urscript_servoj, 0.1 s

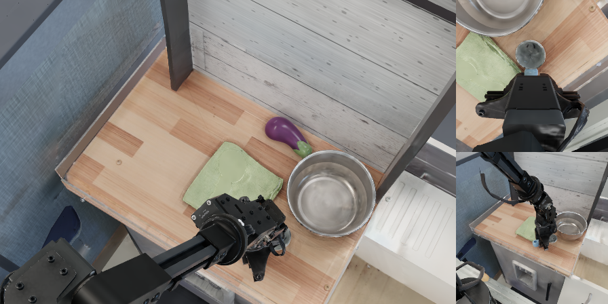R joints -9 8 44 11 33 27, 252 -27 36, 8 8 -99, -70 -70 -12, 21. Camera 80 -108 778, 33 21 -92, 54 -84 0
servoj([-0.1626, 0.1475, 0.7698, 0.1980, 0.5830, 0.4687])
rq_move(152)

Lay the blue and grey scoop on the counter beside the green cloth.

servoj([-0.2134, 0.1422, 0.8072, 0.2111, 0.5416, 0.5858])
rq_move(255)
